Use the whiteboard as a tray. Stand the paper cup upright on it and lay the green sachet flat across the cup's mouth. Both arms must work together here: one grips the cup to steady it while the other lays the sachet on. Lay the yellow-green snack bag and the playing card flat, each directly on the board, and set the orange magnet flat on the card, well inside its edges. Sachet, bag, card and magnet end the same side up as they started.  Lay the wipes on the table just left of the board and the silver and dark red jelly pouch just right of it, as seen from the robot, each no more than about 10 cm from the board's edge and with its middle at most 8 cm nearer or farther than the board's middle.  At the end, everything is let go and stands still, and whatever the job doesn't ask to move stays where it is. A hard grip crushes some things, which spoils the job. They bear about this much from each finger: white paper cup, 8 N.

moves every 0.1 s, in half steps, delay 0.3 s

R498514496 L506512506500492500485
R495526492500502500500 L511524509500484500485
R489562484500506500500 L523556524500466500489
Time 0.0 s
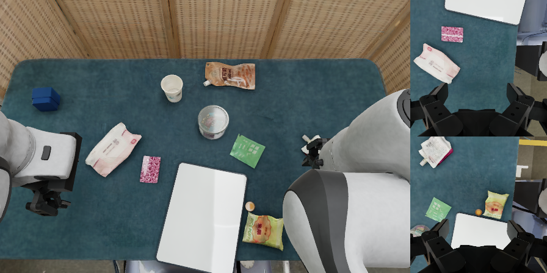C568 R558642278501600500500500400085e554556160 L433643281503600500499500400085e429556164

R484586476502508501500 L533576534499450502500
R481612470502510501500 L540592541501440503500
R481620470502510501500 L544594543501438503500
R481622470500510500500 L542594542502438501500
R480622471500512500500 L542596542499436502500
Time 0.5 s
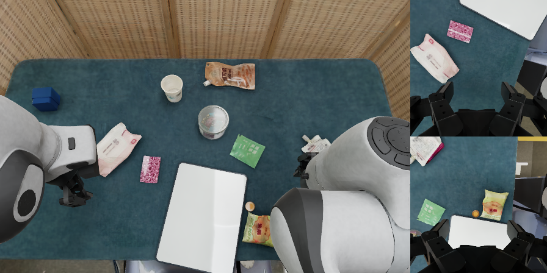C568 R555656274501600499495499400085e554556161 L438655286502600500529499404070e432553173

R480620471502510501500 L544596543499436502500
R479620477494510501500 L544596543499438502500
R488570485502506501500 L523556528502466501500
R490560489507506500500e297532540 L523556528500466500500
R490566482510506499500e318532543 L528568534499444502500
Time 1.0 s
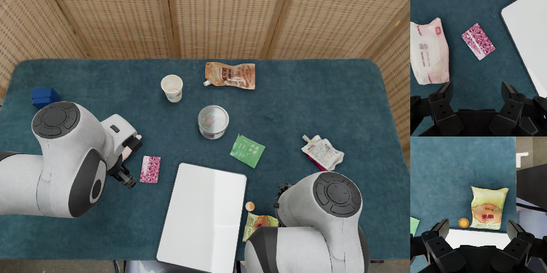C568 R551687265500600498486498401085e552552173 L450680296501600500579499438070e436549200

R489590468506506499500e370522585 L543600541499442502500
R490606466503506499500e433508632 L542604542500446500500
R494584475502506501500e461504612 L522564530499464502500
R494554482e480504575 L513536517499480502500
R493524493e489504533 L506512509502492501500
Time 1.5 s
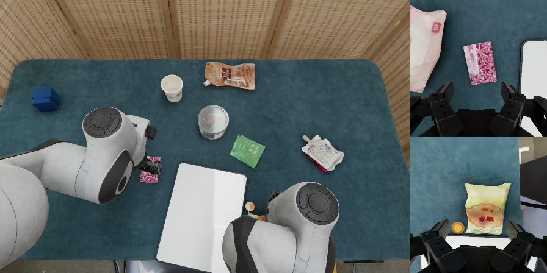C568 R548698264500600499483499402085e537551186 L458701304501600500598499479070e434554226

R497504501 L501504503
R496498502
hold
hold
R501514498 L500512500
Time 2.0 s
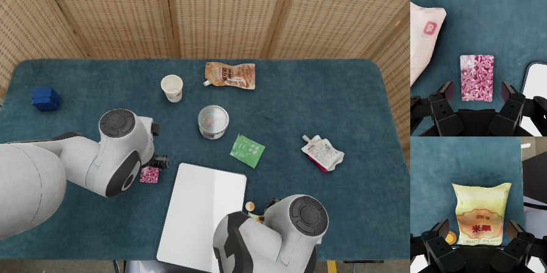C568 R548707261500600500481499402085e533552200 L460708307500600500600500492070e434559237

R501526498 L499524502
R500540500 L499538502
R502528504 L500540504
R499524502e508510552 L500522504
R493518503 L501506503
R491520499e460516534 L501502503
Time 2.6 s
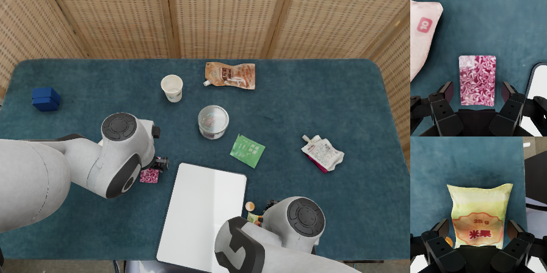C568 R548711261500600499480499402085e540551209 L460713307500600500600500492070e434561240

R493522496e449520534 L500510500
R493524493e441522532 L500512500
R488526488e446522528 L501508503
R493514496 L501502503500498500474
R498500503 L502502501500498500474
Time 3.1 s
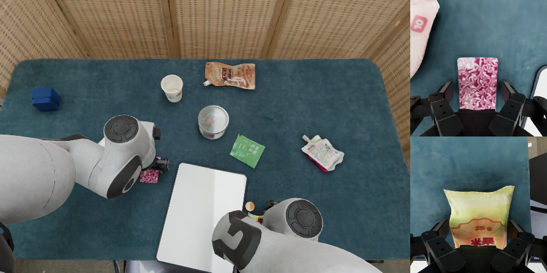C568 R549715260500600499480499402085e538553216 L460715307500600500600500492070e434562243

R499498502502500501473 L500502500500500500478
R502500501502500501473 L500502500500500500487
R501500503502500501476 L502496501498500499491
R499500502500500500482 L500490500498500499491
R500490504501500498483 L500474500500500500492
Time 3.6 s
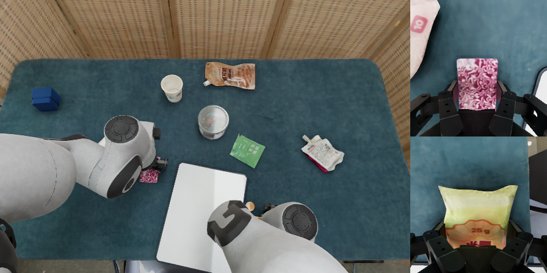C568 R547717259500600500481500402079e532556219 L460716307500600500600500493053e435562243

R500480504500500500483 L498460499
R500474504502500501483 L500464496
R499472494 L500484496
R500460496e419502387 L499494497
R497458501e373514366
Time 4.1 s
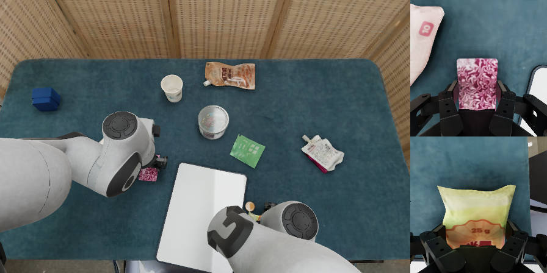C568 R547715260500600500481500402075e535554216 L460710308499600500600501492052e434560240

R491446515e372518346 L500494500
R477444530507498507490e421512365
R474452526508498510490e461506396
R476466520506498509490e481504432
R490488505
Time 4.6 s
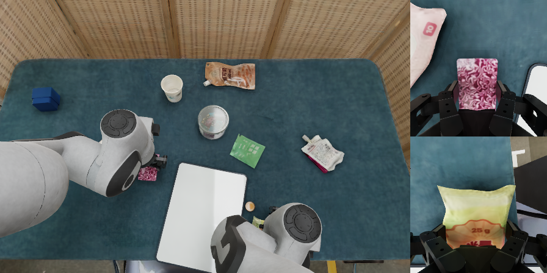C568 R550712256504600497480498402075e530554206 L460709308500600500600501492052e434559238

R508506495
R503502502
hold
hold
hold
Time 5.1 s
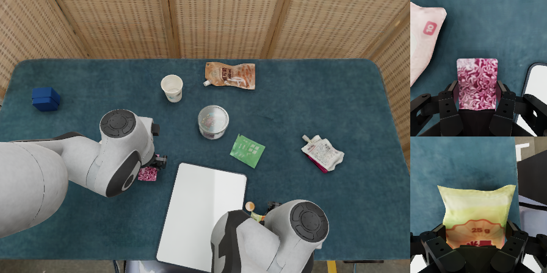C568 R548707259499600500480500402075e525554194 L460709307500600500600500493052e434559238

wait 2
R488494500
R476486501
R431486505
R399490508
R374504510
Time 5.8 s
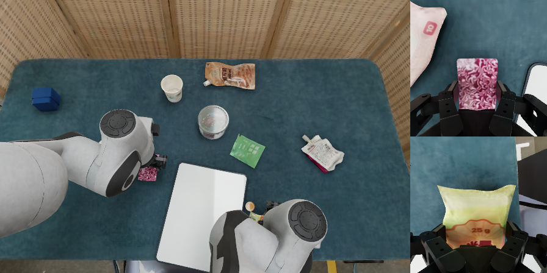C568 R546706259500600500481499402075e524555193 L460709307500600500600500493052e434559238

R376512511
R399528508500498500490e475510534
R424538509e461516544
R468536506
R488528504
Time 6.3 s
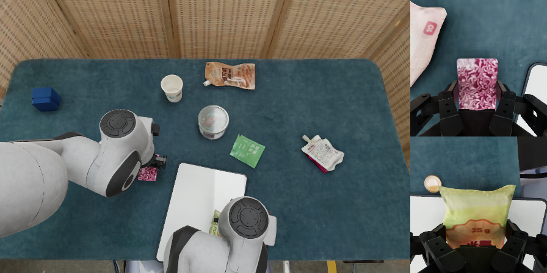C568 R519707261500600500482500402075e518558185 L460709307500600500600500493052e434559238

R501518503
R498516503
R495508504
R498506503
R499500502500500500514
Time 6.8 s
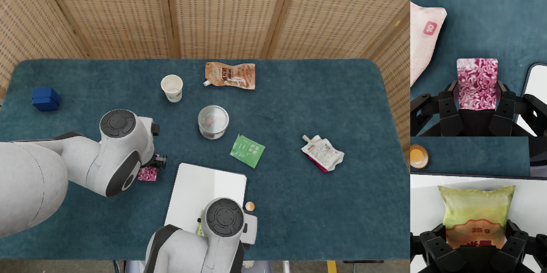C568 R512714261500600500482500402075e511562192 L460709307500600500600500493052e434559238

R498500503500500500510
R496498502500500500510
hold
hold
hold
